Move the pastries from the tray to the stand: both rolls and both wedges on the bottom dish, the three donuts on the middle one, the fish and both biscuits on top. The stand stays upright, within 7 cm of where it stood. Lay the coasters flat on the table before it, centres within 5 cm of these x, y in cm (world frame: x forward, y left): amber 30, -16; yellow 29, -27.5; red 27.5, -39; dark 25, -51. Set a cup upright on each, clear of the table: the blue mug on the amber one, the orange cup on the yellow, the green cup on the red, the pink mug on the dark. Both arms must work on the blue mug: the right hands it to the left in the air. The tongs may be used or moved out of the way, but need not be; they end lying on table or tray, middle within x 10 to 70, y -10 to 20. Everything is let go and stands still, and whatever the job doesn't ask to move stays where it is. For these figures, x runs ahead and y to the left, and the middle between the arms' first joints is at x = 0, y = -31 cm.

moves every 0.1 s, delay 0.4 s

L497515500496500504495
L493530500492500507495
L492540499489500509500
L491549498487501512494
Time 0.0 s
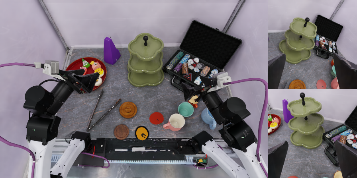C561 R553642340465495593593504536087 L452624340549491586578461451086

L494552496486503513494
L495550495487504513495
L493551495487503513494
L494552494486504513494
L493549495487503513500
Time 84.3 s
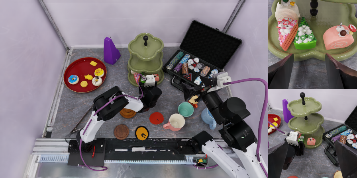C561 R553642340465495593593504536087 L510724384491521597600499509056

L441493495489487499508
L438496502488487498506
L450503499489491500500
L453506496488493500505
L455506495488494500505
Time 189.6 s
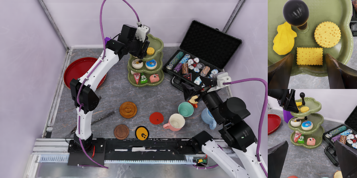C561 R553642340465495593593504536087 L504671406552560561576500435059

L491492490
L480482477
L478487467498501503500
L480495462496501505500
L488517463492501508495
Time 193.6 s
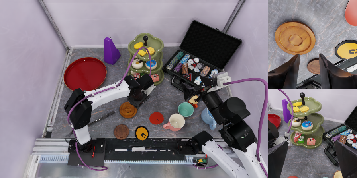C561 R553642340465495593593504536087 L495715341514598516569502428034

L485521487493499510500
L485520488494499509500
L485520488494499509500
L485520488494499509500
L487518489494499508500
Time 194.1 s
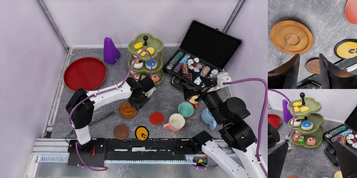C561 R553642340465495593593504536087 L494717339512598514569502428034

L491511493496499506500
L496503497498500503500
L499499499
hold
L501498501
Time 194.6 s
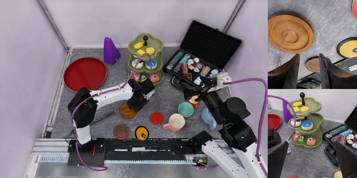C561 R553642340465495593593504536087 L491721337505599510570503428034

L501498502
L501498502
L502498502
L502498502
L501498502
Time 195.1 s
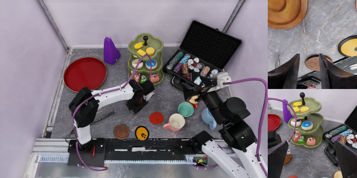C561 R553642340465495593593504536087 L490722336503600508570504428034

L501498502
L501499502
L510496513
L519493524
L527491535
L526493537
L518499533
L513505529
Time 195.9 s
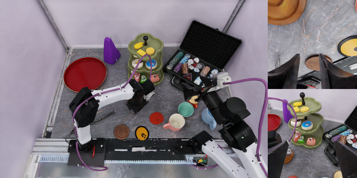C561 R553642340465495593593504536087 L493721338504600509570503428034

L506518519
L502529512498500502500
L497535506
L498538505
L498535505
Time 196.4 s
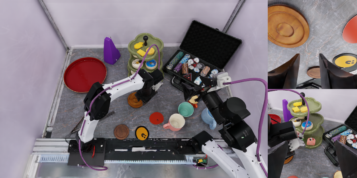C561 R553642340465495593593504536087 L505720351505599510570504428034

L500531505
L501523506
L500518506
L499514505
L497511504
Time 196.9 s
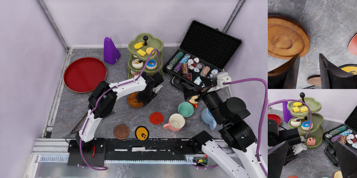C561 R553642340465495593593504536087 L504730351503600508570504428034

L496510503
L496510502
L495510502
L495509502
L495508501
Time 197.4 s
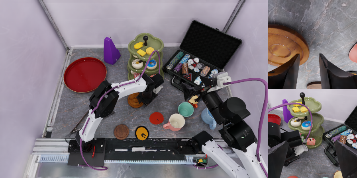C561 R553642340465495593593504536087 L505733352504599509570504428034

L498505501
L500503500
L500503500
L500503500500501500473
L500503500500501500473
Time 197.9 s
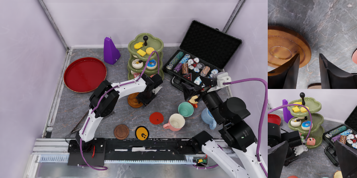C561 R553642340465495593593504536087 L504734352504600509570504429034

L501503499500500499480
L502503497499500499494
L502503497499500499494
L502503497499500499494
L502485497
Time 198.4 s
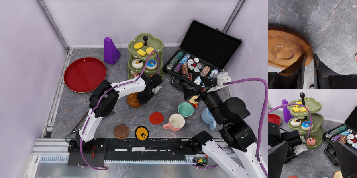C561 R553642340465495593593504536087 L503734353503599510569505428013

L502468496
L502469496
L502470497
L502475499
L502477499
L503477499
L504479500
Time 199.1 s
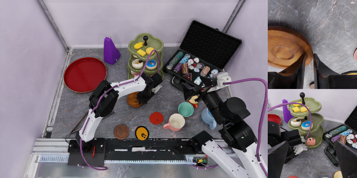C561 R553642340465495593593504536087 L503732353503600509569504428013

L502484500
L501488500
L501492501
L502497501
hold
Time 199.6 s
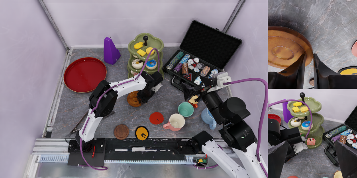C561 R553642340465495593593504536087 L503729353503600508569504428013

L501502500
L501502500
L500502500
L500502500
L500502500
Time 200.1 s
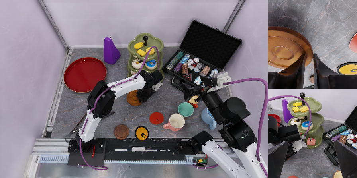C561 R553642340465495593593504536087 L503726353504599509570504428013

L501502500
L500502500
L500502500
L500502500
L485502502
L470502504
L460501504
L454497508
L455496510
L458499508501503499490
L461503506501504500490
L466505505501504500490
L471506504500505500490
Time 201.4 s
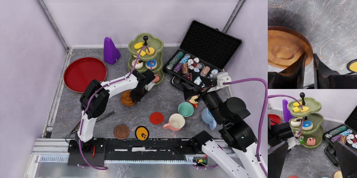C561 R553642340465495593593504536087 L490726354503600509572504431013

L480504503500505500490
L488508503500504500490
L493513501500504500490
L494516499500503500490
L494514500
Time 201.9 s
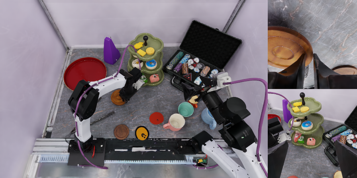C561 R553642340465495593593504536087 L478727355503600509572504431013

L495513501
L497512501
L497513500
L497514499
L496514499
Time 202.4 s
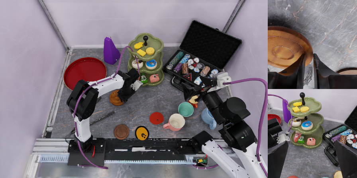C561 R553642340465495593593504536087 L475730356504599510571504430013

L496513499498502501490
L496512498498502502490
L495511498498502502490
L495511497498502502490
L495511497497502502490
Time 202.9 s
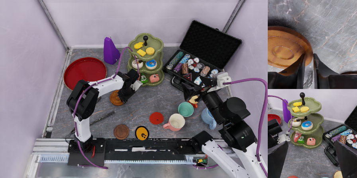C561 R553642340465495593593504536087 L476731356505599511571504430013

L494511496497502502490
L495509497497502502490
L496509497498501502490
L498506498
L499503499
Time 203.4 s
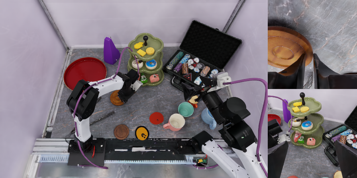C561 R553642340465495593593504536087 L476732357505599511571504429013

hold
hold
L500501499500500500514
L500501499500500500513
L500501499499500500512
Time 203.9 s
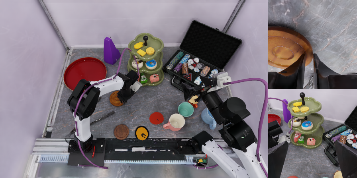C561 R553642340465495593593504536087 L475734356504599510570504428013

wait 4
L501478500
L501457500
L504450494500497500500
L507451488501494499500
L511464471501487499512
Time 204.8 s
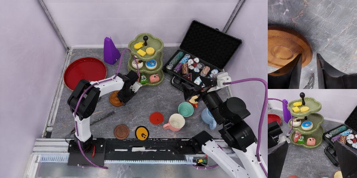C561 R553642340465495593593504536087 L474734356504600509570504428025

L516474460501481499512
L516481466501483499509
L515487464501481499509
L514491464501477499508
L511492468502479499506
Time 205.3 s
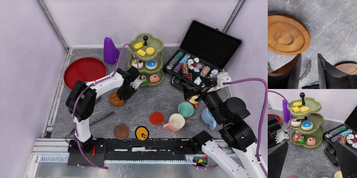C561 R553642340465495593593504536087 L478723352503600508575503433036

L515491464503478499509
L517490464503477499509
L513491471504479499507
L515491468504478499510
L515492466504475499509
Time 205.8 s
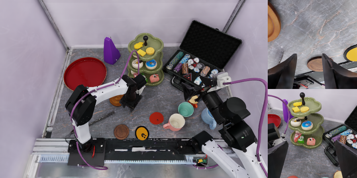C561 R553642340465495593593504536087 L484723340502600506585501447045

L513491472504478499507
L514492468504477498509
L515492467504475499509
L511492472504478499507
L515492469504478499510
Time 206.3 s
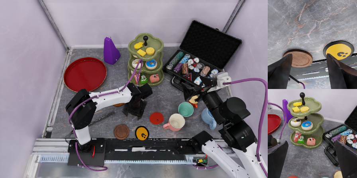C561 R553642340465495593593504536087 L491724327501600506594501467062

L515493469503476499509
L512493474504478499506
L512496474503479499507
L510499478503480499507
L508501480503481500505
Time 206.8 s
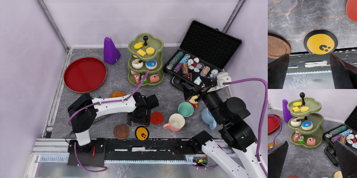C561 R553642340465495593593504536087 L498724315500600506599501488076

L505506486503486500500
L500511492503490501500
L497514498503493502500
L498514500503495501500
L500511500504497500500
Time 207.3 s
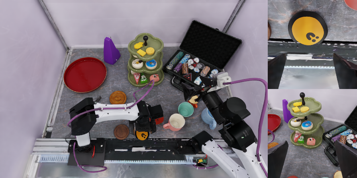C561 R553642340465495593593504536087 L503724304501600506600499508086

L501510500504498500500
L501509500504499500500
L500509501504499500500
L499507501504499500500
L498503501504499500500
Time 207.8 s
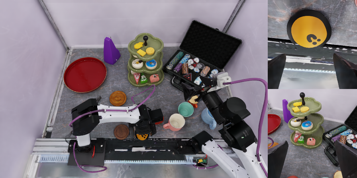C561 R553642340465495593593504536087 L503729302499600506599500514086

L499501501504499500500
L498501501503499501500
L498501501503499501500
L497501501503499501500
L497500501503499501500
